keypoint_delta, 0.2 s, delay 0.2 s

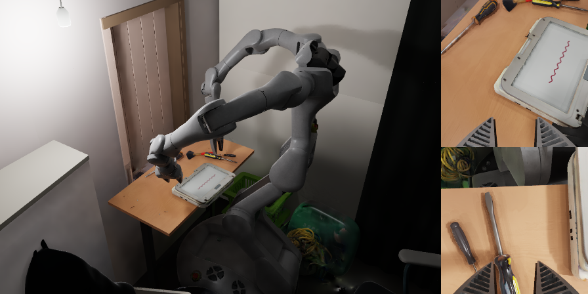R -14 1239 1783, 9 98 -17, -58 -9 -81, 42. L -199 1123 1388, 7 84 54, 99 0 -12, 42. Camera 1308, 0 56 83, 100 0 0

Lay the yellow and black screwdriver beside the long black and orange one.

R499501504501501504504499492 L500500501504499499495499500
